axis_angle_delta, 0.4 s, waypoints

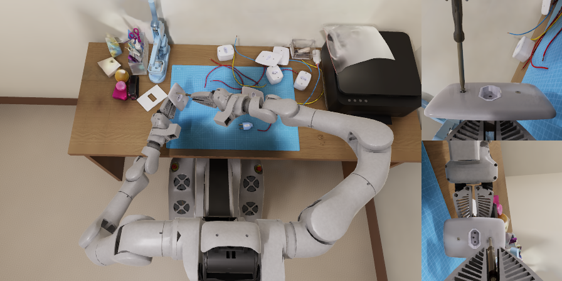R 553 107 193, 37 81 -45, 19 41 89, 12. L 609 205 96, 96 -27 -4, -16 -44 -88, 12. Camera -15 55 1252, 34 -1 -94, 1 -100 2

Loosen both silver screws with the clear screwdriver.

right position: 0.2 0.0 0.0; rotation: 0.37 0.79 -0.48 13.9; gripper: 0.0
left position: 0.0 0.1 0.0; gripper: 0.0
